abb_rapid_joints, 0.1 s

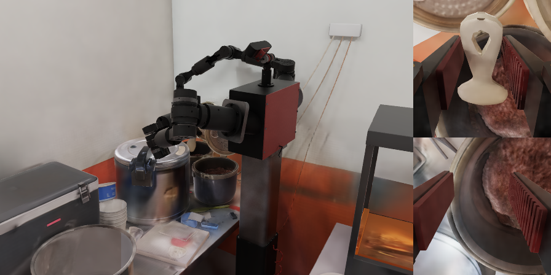R joints 8 67 113 40 -14 54 54, 634 -263 267, 7 -3 -100, -68 -73 -3, 46. L joints 16 98 -26 -54 -52 30 23, 503 -279 316, 25 -79 -56, -87 7 -49, 33. Camera -763 1386 1045, 55 -76 -34, -81 -59 0
T_ROB_R: MoveAbsJ [8.5,66.5,112.9,39.9,-13.8,54.3,53.6], vmax, fine, tool0;
T_ROB_R: g_MoveTo 46.3;
T_ROB_L: MoveAbsJ [16.2,98.1,-26.2,-53.5,-52.4,30.2,23.2], vmax, fine, tool0;
T_ROB_L: g_MoveTo 32.9;

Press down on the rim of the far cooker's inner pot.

T_ROB_R: MoveAbsJ [8.4,66.6,112.2,42.0,-12.5,49.9,58.9], vmax, fine, tool0;
T_ROB_R: g_MoveTo 48.3;
T_ROB_L: MoveAbsJ [16.4,98.8,-25.1,-51.7,-52.0,28.9,23.2], vmax, fine, tool0;
T_ROB_L: g_MoveTo 0.0;
